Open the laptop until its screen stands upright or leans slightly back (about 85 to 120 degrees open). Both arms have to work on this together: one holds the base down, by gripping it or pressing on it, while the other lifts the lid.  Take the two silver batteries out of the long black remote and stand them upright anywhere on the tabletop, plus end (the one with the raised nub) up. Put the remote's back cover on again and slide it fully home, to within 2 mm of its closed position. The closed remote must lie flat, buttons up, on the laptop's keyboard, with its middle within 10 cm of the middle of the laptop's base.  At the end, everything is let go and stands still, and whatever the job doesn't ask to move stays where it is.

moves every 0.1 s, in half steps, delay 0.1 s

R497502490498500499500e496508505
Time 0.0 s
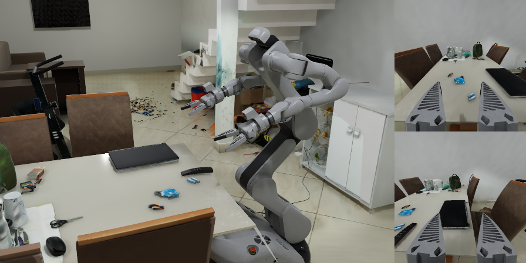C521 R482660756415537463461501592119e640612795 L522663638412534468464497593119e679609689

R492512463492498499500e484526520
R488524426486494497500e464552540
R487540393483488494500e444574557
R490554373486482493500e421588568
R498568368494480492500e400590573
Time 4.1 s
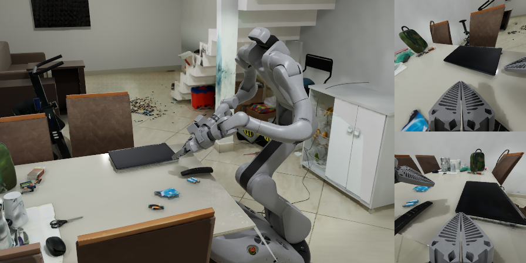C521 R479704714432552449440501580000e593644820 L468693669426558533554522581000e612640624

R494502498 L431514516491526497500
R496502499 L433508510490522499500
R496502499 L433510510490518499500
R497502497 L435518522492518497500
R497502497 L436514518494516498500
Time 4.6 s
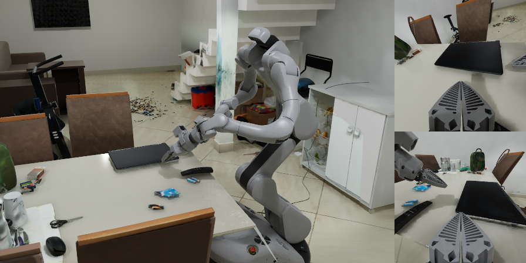C521 R479705713432552449440501580000e592645819 L455701675437565542570524567000e590636620

R494500498 L445514517496510501500
R496500499 L455516518497506503500
R496500499 L467518520
R496502499 L471514515
L478512514500502500500
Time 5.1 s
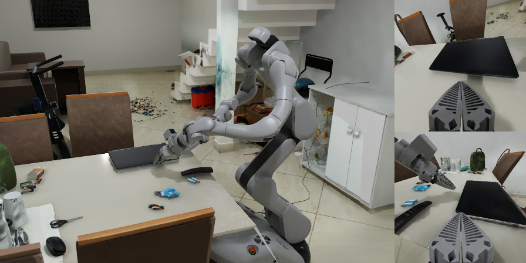C521 R478705713432552449440501580000e592645819 L445707680440566545574525562000e577634623

L484506509
L485504505
R498500499 L489506507
L491506507
R498502499 L489504507
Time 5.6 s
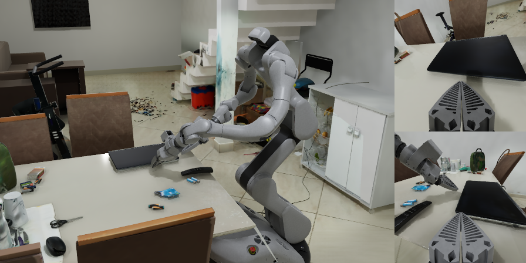C521 R478706713432552449440501580000e592645819 L442709681441567545575525561000e573634625

L489506507
R499502497 L490504505
L492502504
L493500502
L496498501
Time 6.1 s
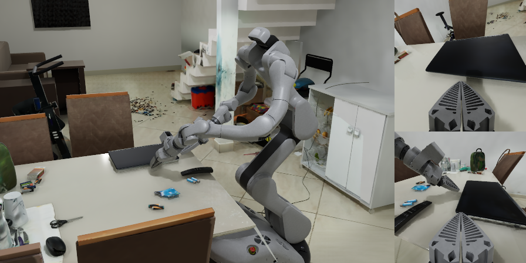C521 R478706712431552449440501580000e592646818 L441711683441567545575525561000e571635626

hold
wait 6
L497502509
L493504519499502502500
L493508519
L493508513
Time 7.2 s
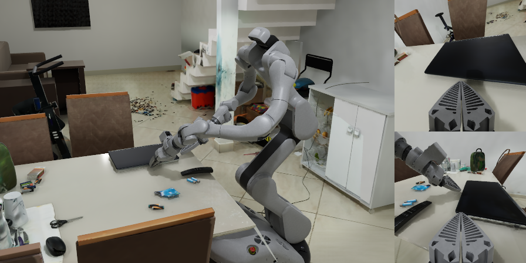C521 R478706712431552449440501580000e592646818 L439711685440566546575526560000e570635627

L495506507
L499502504
L499502504
L499502504
hold
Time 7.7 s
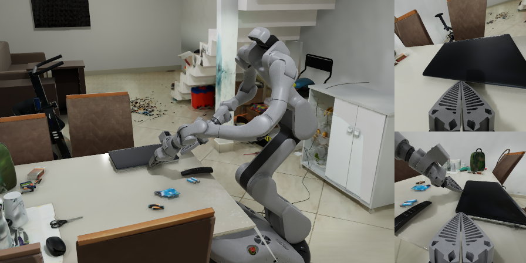C521 R478706712431552449440501580000e592646818 L438712687440566546575526560000e569635629

L499502502
hold
L499502504
L500502506
L500502506
L502498507
L502494507
L502488507
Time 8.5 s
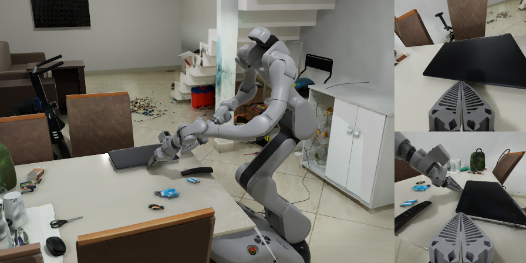C521 R478706712431552449440501580000e592646818 L438712687440566545575527560000e569635629

L502482507504500501500
L501474509508500503500
L500472511511500506500
L500468513513498507500
L500464513514498509500
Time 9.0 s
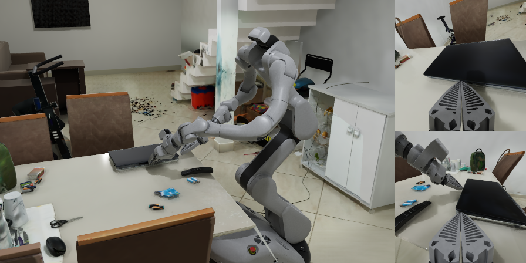C521 R478706712431552449440501580000e592646818 L437707687438563547574526562000e571636628

L501462515516498510500
L501466515516498510500
L503472516514498507500
L503476516513500507500
L504490512509500503500
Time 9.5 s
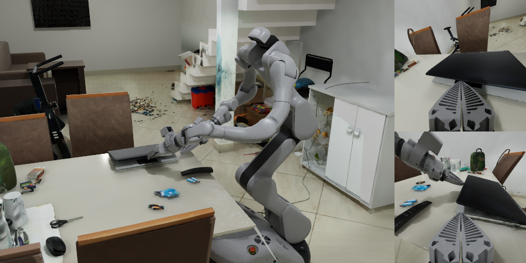C521 R478706712431552449440501580000e592646818 L437700688432553551570525567000e576639628

L506500508508500503500
L504504506
L504502506
L503502503
L503502503
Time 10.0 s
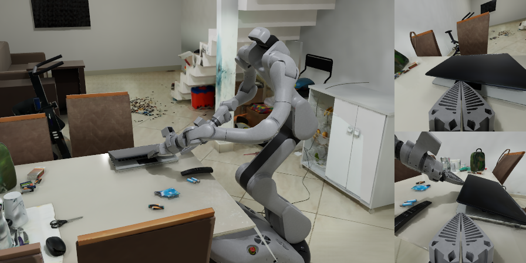C521 R478706712431552449440501580000e592646818 L437699689431550552569524568000e578640629

L503500503
L503500503
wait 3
R485500499 L497504503
R472498496 L494508504
R465502492 L492512506
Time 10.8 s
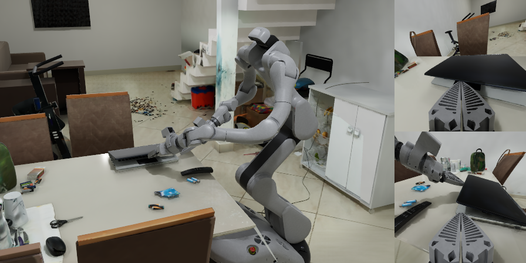C521 R476706712431551449440501580000e591646818 L437700690432550553570523568000e577640629

R462504489 L488512504
R469506491 L486512504
R479508493 L486512504
R493510495 L489508500
R501510496 L492502499
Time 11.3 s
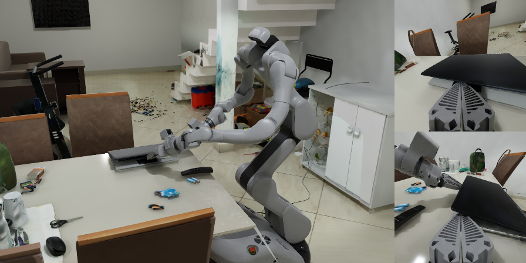C521 R469707710431551449441500580000e586650814 L435702692432550553570522568000e575640631

R503508499 L494498498
R501506498 L497498497
R501504498 L497496497
R500504500 L498496495
R500506500 L497488497
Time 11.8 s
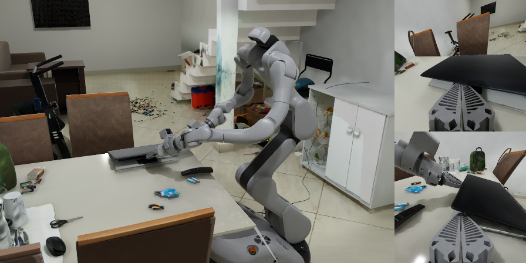C521 R469708710431551449441501580000e586650814 L434702693432550553570523568000e574640631

R502506501 L496480499
R502506501 L494460506
R502506501 L490444509497498503500
R502506501 L488432517
R504506501 L486430523499496504500
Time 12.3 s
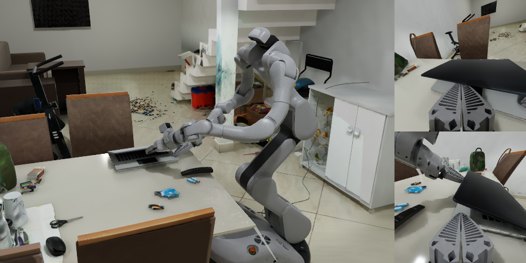C521 R469708709431551449441501580000e586650814 L434695694431550553569523568000e574640630

R504506501 L486436523499496504500
R504506501 L484438528500494506500
R504506501 L482436534500494506500
R504506501 L483440536501494504500
R504504501 L481444542504494506500
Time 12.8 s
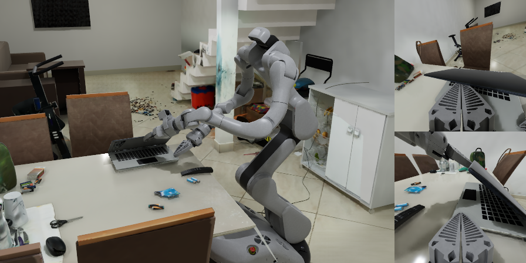C521 R469708709431551449441501580000e586650813 L431680701427548550566526571000e573640633

R504504501 L478442550507494509500
R504504501 L479448548507494509500
R502504501 L478456550507492509500
R502504501 L476460555507492509500
R504504501 L481464555508494507500
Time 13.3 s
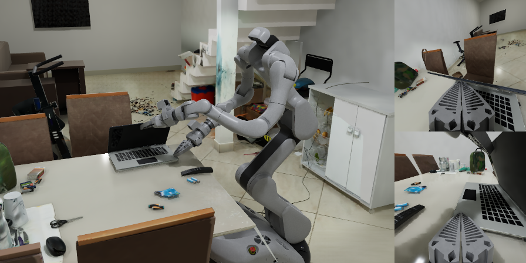C521 R469708709431551449441501580000e586650813 L425666713421539548559525577000e569643641

R504504501 L479468558508494507500
R504504501 L475472563510492508500
R504504501 L476476562508494507500
R502504501 L477482564508494507500
R504504501 L475484570510494508500
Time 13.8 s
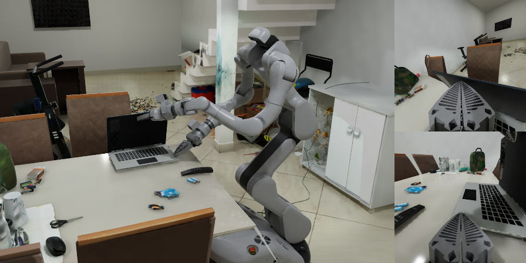C521 R469708709431551449441501580000e586650813 L419658727416530545552523582000e565646653

R504504501 L477486566510494508500
R504504501 L477492564508496507500
R504504501 L479498560507496505500
R502504501 L482500551507496505500
R502504501 L485500541505496504500
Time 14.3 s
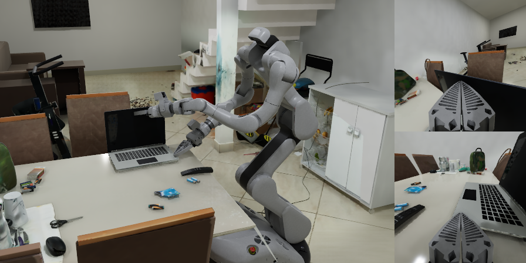C521 R469708709431551449441501580000e586650813 L413656741413522543547519586000e563647664

R504504501 L492500529
R504504501 L494502523501500503500
R504504501 L493502521e487492500
R504504501 L493502519501498503500e486490497
R502504501 L492500512
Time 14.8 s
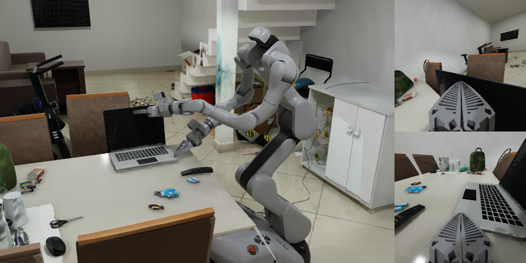C521 R469708709431551449441501580000e586650813 L411656749411519542545517588000e561646669

R502504501 L492500510
R504504501 L494500511502500501500
R504504501 L496500511
R504500501 L497498508
R504496501
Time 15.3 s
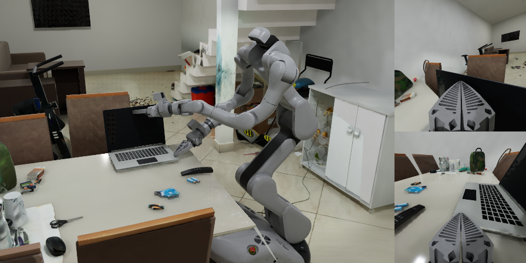C521 R469708709431551449441501580000e586650814 L409657751411518541544516588000e559645669

R501498503 Le492494487
Le492494487
L498500495
hold
hold
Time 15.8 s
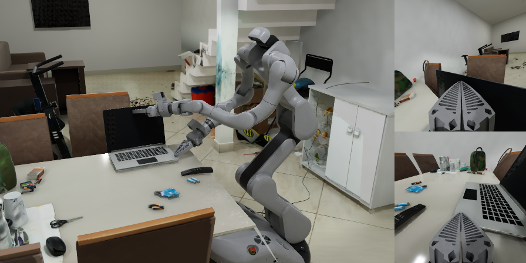C521 R469708709432552449440501580000e586650814 L409656752411518542544516588000e558644668

hold
hold
hold
hold
R500496500 L515498495
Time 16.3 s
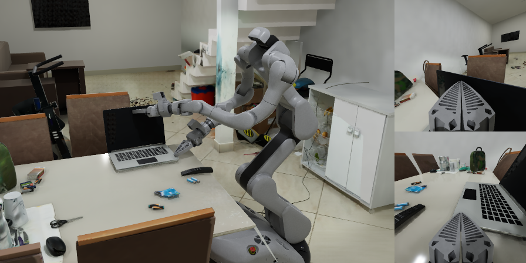C521 R469708710431552449440501580000e586650814 L409656752411518542544516588000e559645668

R500496500 L528494487
R500496500 L546502472
R500494500 L558506461
R500494500 L553510459
R500494500 L546518453502500501540
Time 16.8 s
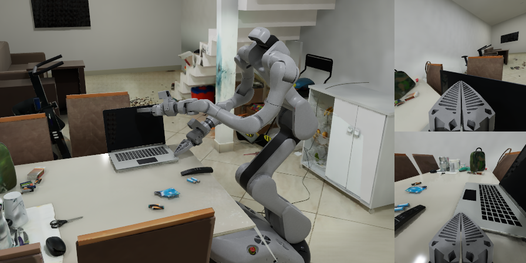C521 R469707709431552449440501580000e586650814 L418653746411517542544516588000e566649663

R500494500 L544522441502500501540
R500494500 L545522438502502501538
L530514464502502501516
R501496498499502502500 L528516463502502501507
R503494499 L534514451503502503500
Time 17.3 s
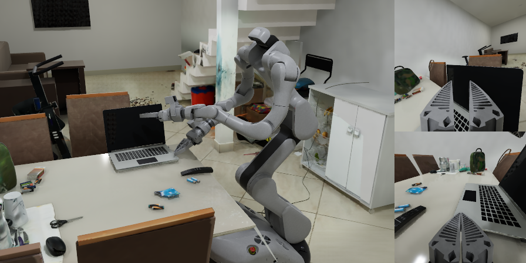C521 R469706709431552449440501580000e586650814 L426656734411515542544516588048e577653656

R506494496 L537520437
R504494495 L528518463
R510494489501502498500 L529516461502502501500
R517496483 L535514449506502502500
R519492477499502497500 L539520437
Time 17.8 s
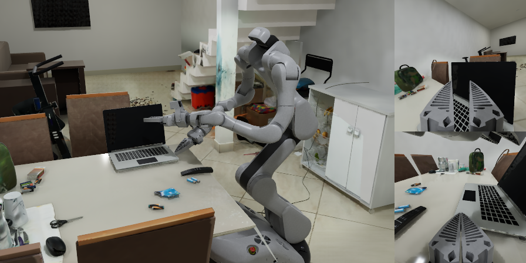C521 R471705709431552450442501581000e587650813 L434658721411512543545514588048e588654648

R510492484 L528518463
R516492478500504500540 L528516463501502503500
R525494471503506499540 L535514449
R530492464501506496540 L539524437504502501500
R517490476501504498533 L528518463
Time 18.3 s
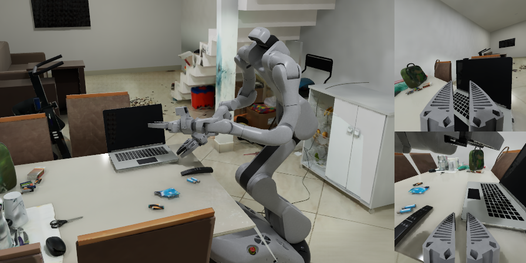C521 R477705704430554453445502584039e590651808 L441661708411509544545513588048e599652642

R520490473501504498523 L530518462504500499500
R530492464501508498509 L537516449508500501500
R536490458501508498500 L542522443509500499500
R520494473 L530520464
R520494473501506498500 L532518465508500496500
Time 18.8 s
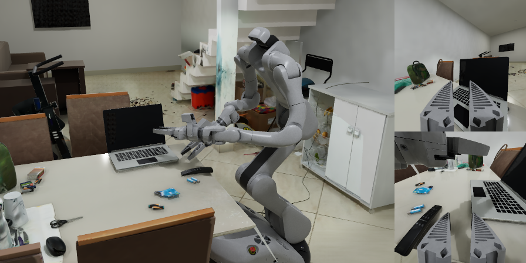C521 R484704697429557458450502586066e595653799 L448664696411507545545509589048e609650638

R531494466503508497500 L539516450513498498500
R539494456502508494500 L544522441514498496500e549496505
R521494471e532492452 L532520465508500496500
R521494471501504498500e539488450 L531518466510498497500
R537500468501508496500 L538516452514498496500
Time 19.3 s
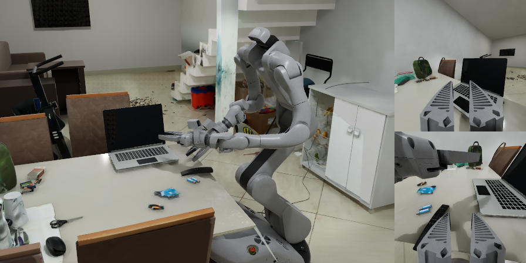C521 R491702690429559463455502589066e600652788 L456667684410504544544500590048e618649637

R546498459502508494500 L544522441517498495500
R526496473501506496500 L530518464510498497500
R525496473501504498500e538476452 L530518464510498497500
R530496468501506496500e548466443 L539514450514498496500
R533502472498504493500e523482466 L528516463508498496500e522494499
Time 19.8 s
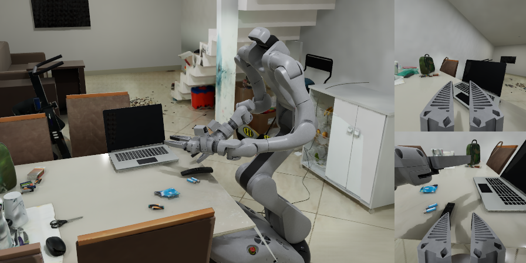C521 R497702685428561468460500591066e607649778 L463669674410502543543490590048e624647637

R526498473501504496500 L529518466508498496500
R518498479 L523510472507498498500
R505494485e496502494 L513510488e508498501
R505492487499504502500 L517508481504500499500
R507494486e491504495 L516506480e507496498
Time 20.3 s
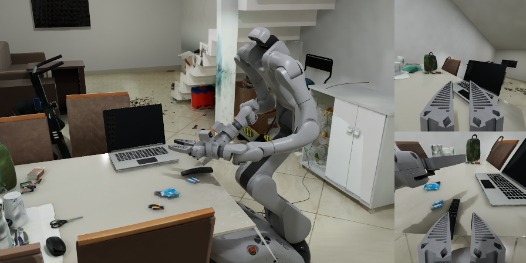C521 R504703680429564471463501593066e611646772 L469671665409500542541482590048e628646637

R510494484 L519510475505498498500
R504494489e488506498 L514506484e508498501
R507496486498502499500 L516510480505500498500
R507496486 L519510477507500498500
R510494482501502498500 L519512477507500498500
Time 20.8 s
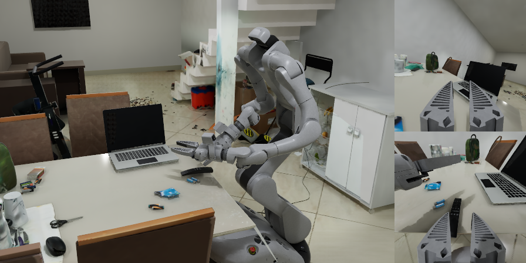C521 R506703678429565472465501594066e610646771 L472672660409499541540478589048e630645637

R507494487e490504492 L511508487e506498500
R504494489 L508504490
R499496491 L508502488502498501500
R501498492 L511504487
R503498492 L510506489503500499500
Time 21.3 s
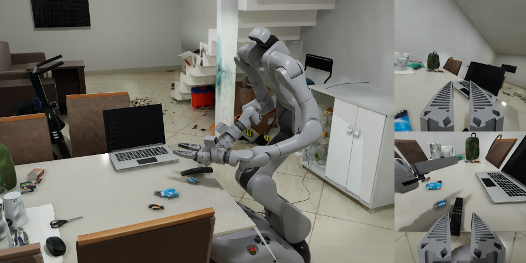C521 R507703676429566474466501594066e609647769 L474673657409499541540475588048e631644636

R503496492 L510504489
R503496492 L510504489503500499500
R503498492 L510506491
R501498492 L509508493503498499500
R500496494 L506506496
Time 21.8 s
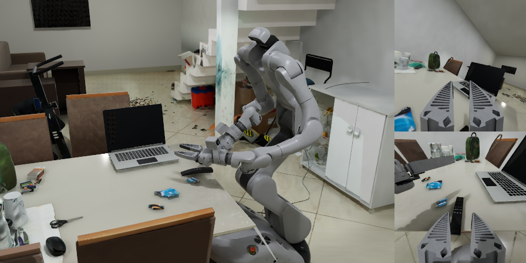C521 R508703676429566474466501594066e609647769 L476673655409498540539474588048e631644636

R500494494 L503504497
R500494494 L501502496
R500494494 L501502496
R497496497
R499496497
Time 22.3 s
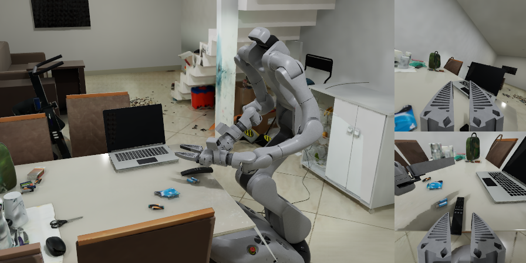C521 R508703675429566473465501594066e609647769 L476674654408498540539473588048e632644636

hold
hold
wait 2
R492510493500504500500
R484522486
R484524490500506500500
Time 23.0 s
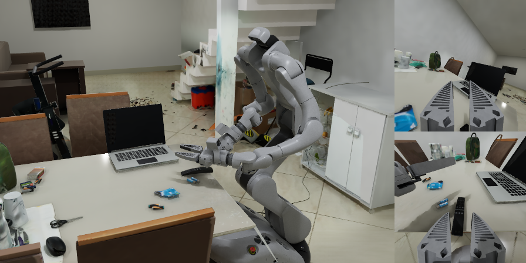C521 R507704674429565474466501594066e608647768 L476674654408498540539473588048e632644637

R488524498500506500500
R493520502
R492516504500504500500
R493512502
R493510502
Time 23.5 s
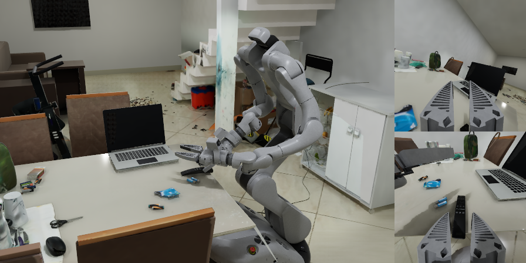C521 R506709673428565476469501595066e607647765 L476674654408498540539473588048e632644637

R495506502e506494494
R497504503e506494496
R503508503501500498460
R501506503501500498460
R501506503501500498460
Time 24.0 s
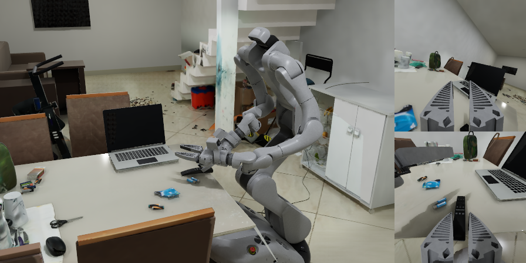C521 R505709672428565476470501595040e607646764 L476674654408498540539473588048e632644637

R501506503501500498468
R501506503500500500468
R501506503500500500468
R501496503
R501496503e495504502 Le501500498
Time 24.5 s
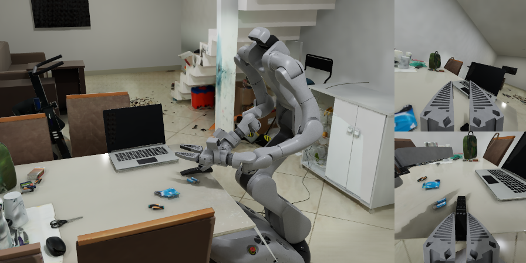C521 R504709673428565476470502595033e607646764 L476674654408498540539473588048e632644637

R500490500
R494472498500498500490
R488458498498494499490
R491468497
R495488496
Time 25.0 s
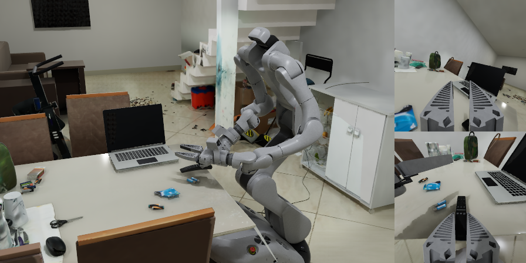C521 R503705673429566475468501595033e607647765 L477673654408498540539473588048e632644636

R499496497
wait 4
R496496501494498498490 L502500505505500498500
R495492502489498496490 L505502510510500495500
R488486511480498491490e521492520 L509506522522498491500
R487482512471496486490e529488525 L512508532532496488500
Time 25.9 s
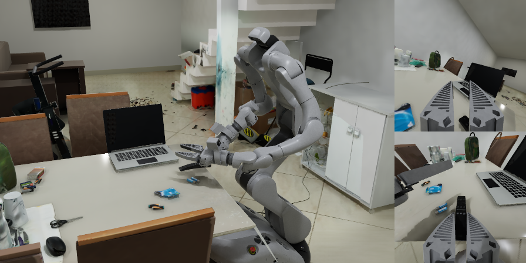C521 R502702673430565469467508594033e607647767 L477673655408498539538467587048e633644637

R488478517467496484490 L516510540534496487500
R488478517466496484490 L517510542537496485500
R485478518464496483490 L517510542539496486500
R483476519463494485490 L517510542539496486500
R483478519465494485490 L517510542537496485500
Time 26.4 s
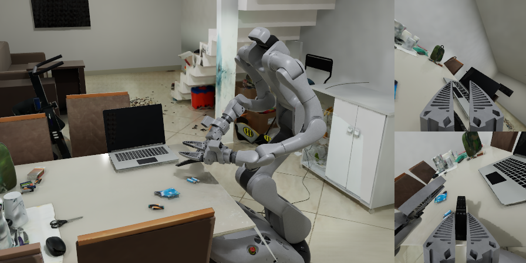C521 R497697675440562449467539586033e610647773 L480674662406496534530441575048e638645644

R483480519466494484490 L516510544537498485500
R481480517464494483490 L516510544539498486500
R479478516463496485490 L517508542539496486500
R477482517466496484490 L517508542538496484500
R476486519466494484490 L516508544537498485500
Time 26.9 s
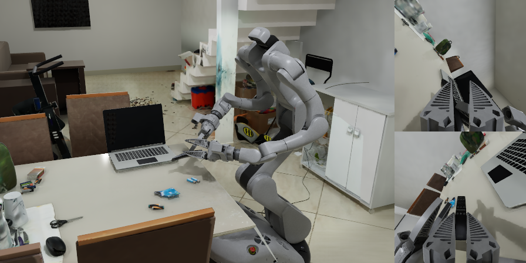C521 R491690680452547426471571564033e606649777 L483675671404497528517414549048e644646653

R471482517463494485490 L518506545539498486500
R471484517464494483490 L517506542539496486500
R468484518464494483490 L518506545537496485500
R467478516463494485490 L517510546537498485500
R465484520463494485490 L514506543534498489500
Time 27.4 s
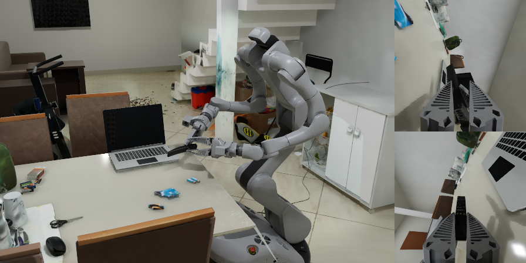C521 R484685685462526411481592535033e594655778 L487677679403500524504402518048e649646663

R465488520467494486490 L509504539529498491500e511500548
R474496514480496491490e456512529 L505500527519498494500e506500536
R479496512484498492490e466508530 L500498519510498497500
R481496512484498492490 L495496520
R481498512486498493490 L495496515503500499500
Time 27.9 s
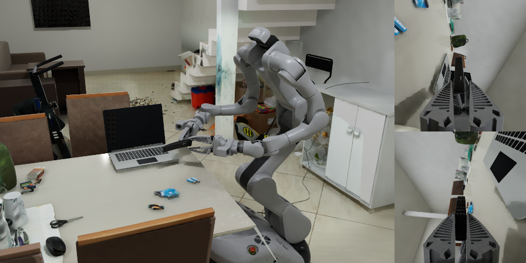C521 R478682688467509406489598513033e582658782 L488678686403502522498400501048e651645670

R483496511487498493490 L494498511
R487496508489500494490 L497498509
R488496509491500497490e482502521 L495498507
R489496507491498497490e482500526 L496498505
R488502509492498497490 L496500505
